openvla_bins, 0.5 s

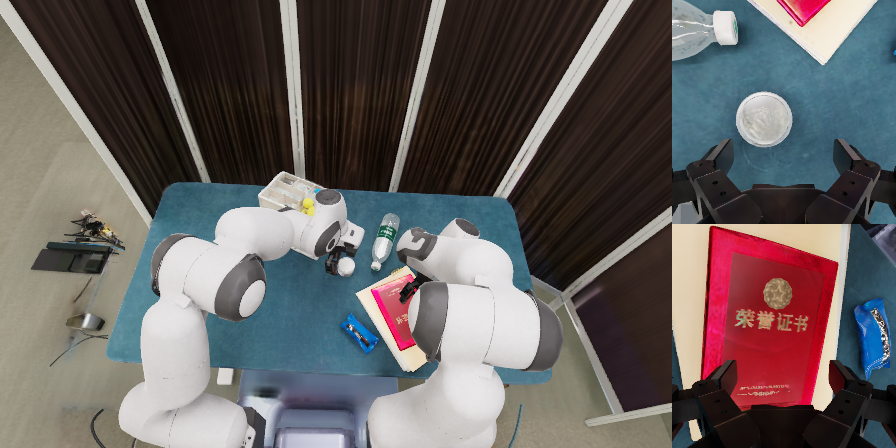R 238 224 1209, -30 66 69, -79 23 -56, 78. L 10 125 1286, 9 60 79, -36 76 -54, 85. Camera 1229, 2 -54 -84

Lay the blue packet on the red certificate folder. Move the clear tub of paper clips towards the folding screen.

88 141 121 135 136 105 234 129 127 130 128 128 129 255
